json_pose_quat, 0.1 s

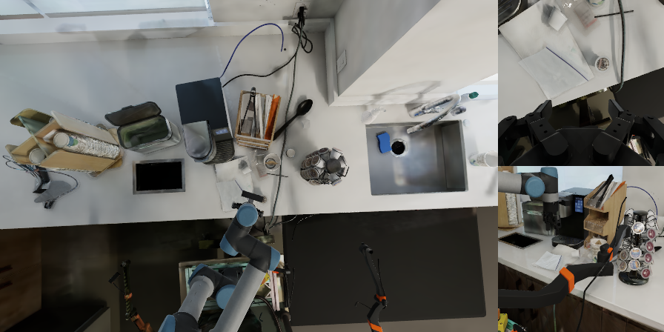R 423 -123 215, -1 0 -100, -37 -93 0, 85. Camera 547 -138 1470, 6 0 -100, -7 -100 0
{"arm": {"position": [0.423, -0.123, 0.215], "rotation": [0.000, 0.982, -0.189, -0.005], "gripper": 0.085}}

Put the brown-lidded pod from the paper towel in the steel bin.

{"arm": {"position": [0.442, -0.180, 0.150], "rotation": [0.001, 0.994, -0.109, -0.001]}}
